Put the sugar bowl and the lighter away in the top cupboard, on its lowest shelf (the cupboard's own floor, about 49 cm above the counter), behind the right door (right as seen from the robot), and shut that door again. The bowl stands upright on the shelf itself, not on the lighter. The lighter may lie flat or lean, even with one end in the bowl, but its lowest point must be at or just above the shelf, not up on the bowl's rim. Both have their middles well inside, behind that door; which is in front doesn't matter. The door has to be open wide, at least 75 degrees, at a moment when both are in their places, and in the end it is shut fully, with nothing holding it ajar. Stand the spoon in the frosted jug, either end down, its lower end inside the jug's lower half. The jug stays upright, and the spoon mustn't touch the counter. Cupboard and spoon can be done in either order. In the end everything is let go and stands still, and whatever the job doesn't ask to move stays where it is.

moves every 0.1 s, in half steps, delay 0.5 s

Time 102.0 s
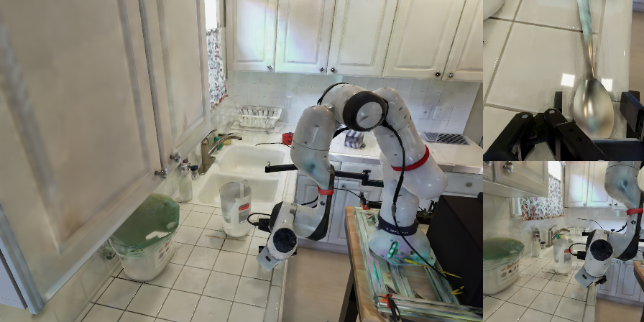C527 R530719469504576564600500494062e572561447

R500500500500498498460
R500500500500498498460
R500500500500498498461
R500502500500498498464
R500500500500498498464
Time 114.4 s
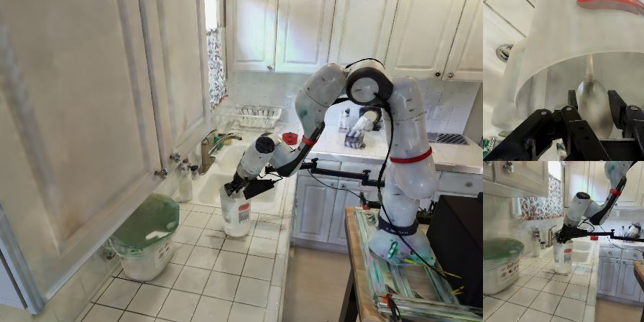C527 R486676515466583545421500439037e589548467

R504496499
R504496499
R504496499
R504496499
R504496499
R504496499
R504498499
R504498499
R506500499
R506500499
R506502499
R504502499
R504500499
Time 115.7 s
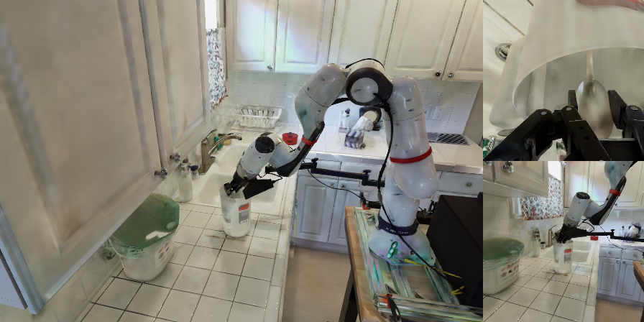C527 R486676516465582545421500439037e589548467

hold
hold
hold
hold
hold
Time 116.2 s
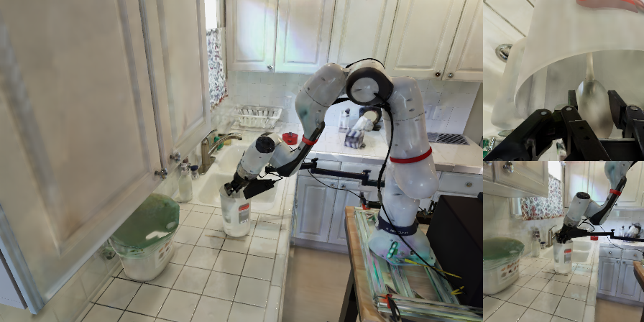C527 R486676515465583545421500439037e589548467

R500500500500500500514
R500500500500500500513
R500500500500500500513
R500500500500500500506
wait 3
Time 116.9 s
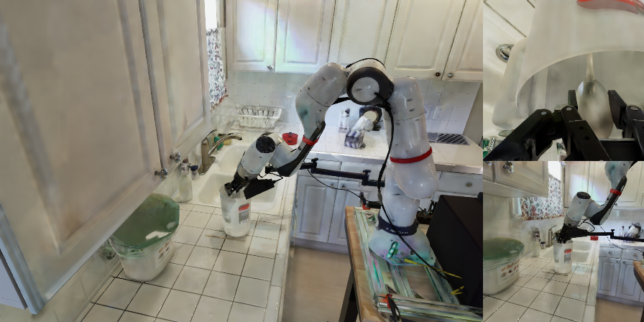C527 R486676515465583544421500439040e589547467

hold
hold
hold
hold
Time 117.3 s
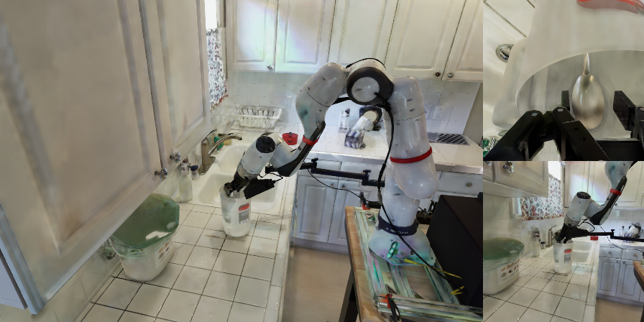C527 R486675515465583544421500439050e590547467

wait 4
R507472492
R513444483
R524412470
R536390457
R549382451501498496517
R560380444501498496517
R565386443501498496536
R569390440501498494526
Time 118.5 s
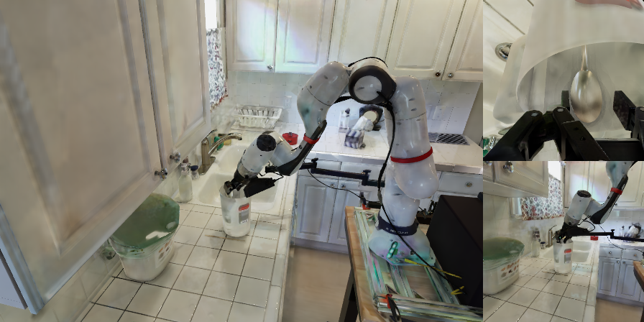C527 R486672514464582544421499439050e592546466

R554424456501500494518
R539458471501498494509
R524488487
R513506495499498494500
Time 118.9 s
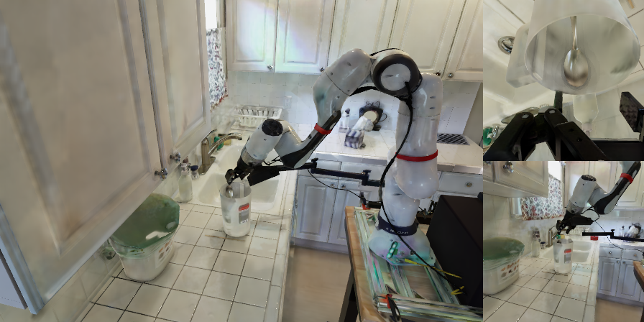C527 R490655508463582545421498439066e606539462

R506508499499500494500
R502506500
hold
R496500499
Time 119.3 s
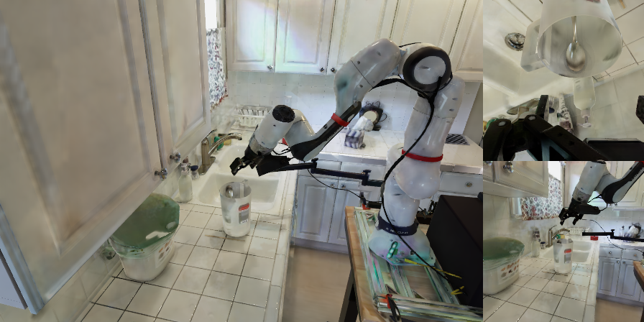C527 R496643502463581545421499439088e620535457

R494500501
R494498501
R495498503
R493498504
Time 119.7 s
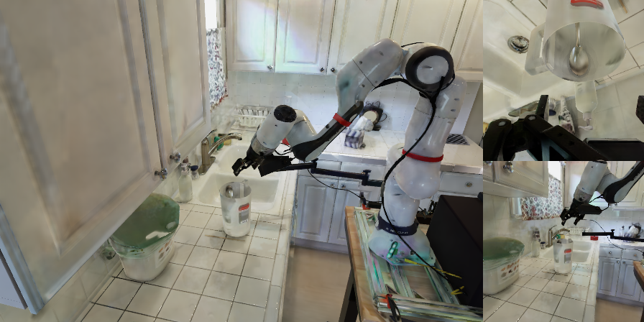C527 R498643501465582545421500439088e621535457

R495498503
R495500503
R497502503
R497502503
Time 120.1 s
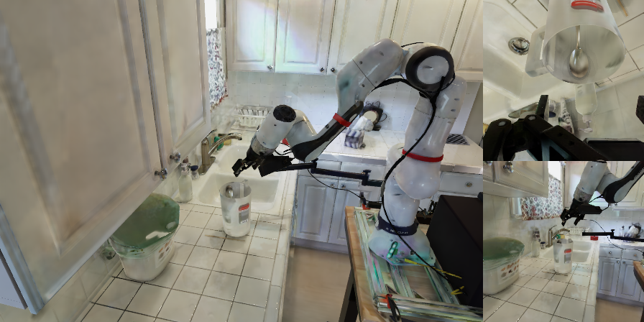C527 R498644501465582545421500438088e621535457

R496504501
R498502500
hold
hold
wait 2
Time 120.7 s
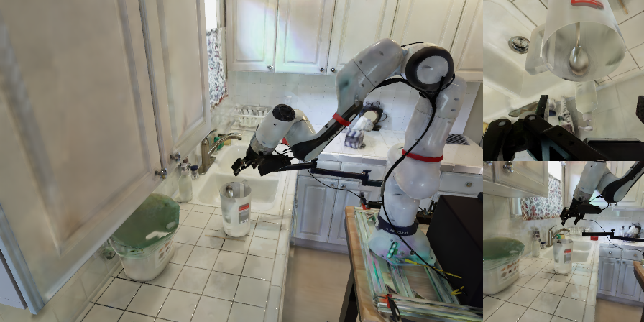C527 R498643501465582545421500439088e621535457

hold
hold
hold
hold
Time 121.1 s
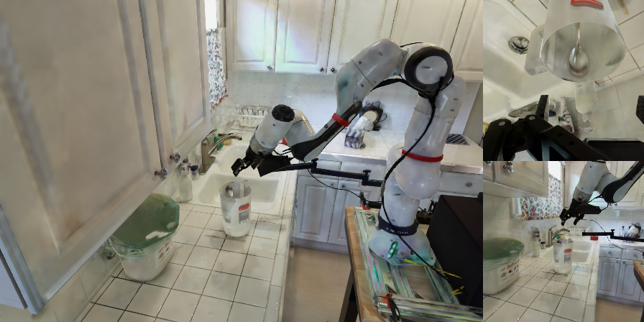C527 R498643501465582545421500439088e621535457

hold
hold
hold
hold
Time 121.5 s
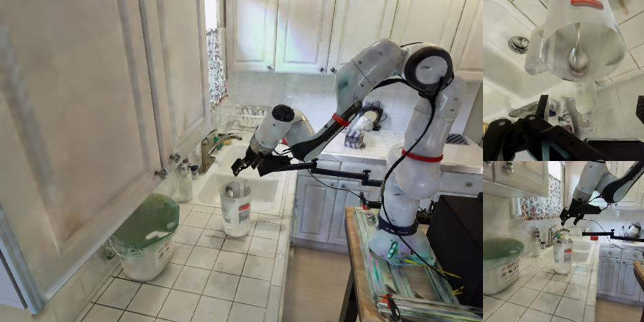C527 R498643501465582545421500439088e621535457

hold
hold
hold
hold
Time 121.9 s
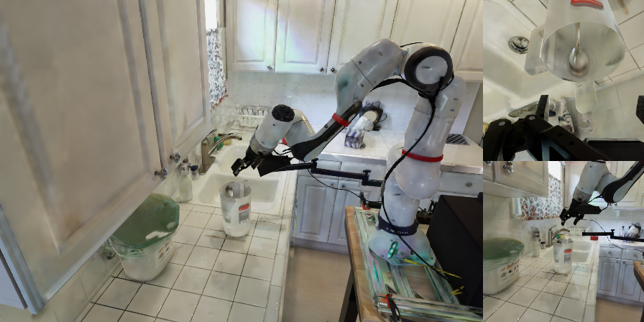C527 R498643501465582545421500439088e621535457

done
